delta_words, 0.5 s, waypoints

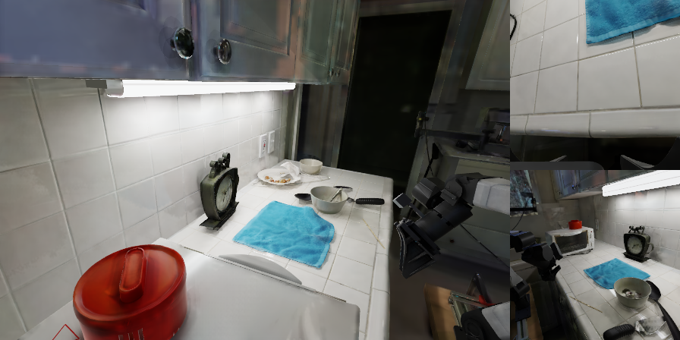R 381 427 481, -68 73 -2, 44 43 79, 61. Camera 679, 1 34 94, 100 -3 0

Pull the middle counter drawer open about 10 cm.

R right 17 down 153 away 20 tipaway 6 cw 8 tipleft 22 close 3
